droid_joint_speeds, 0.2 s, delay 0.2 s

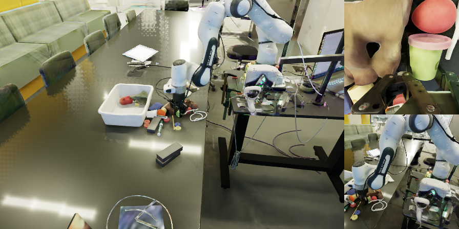R joints 24 48 4 -111 -10 159 -19, 513 292 22, 0 0 -100, -82 57 0, 39. Camera 386 1437 833, 12 -81 -58, -99 -14 0

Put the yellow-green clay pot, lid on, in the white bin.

[0.03, -0.47, -0.04, -0.21, 0.19, -0.13, 0.27, 1.00]
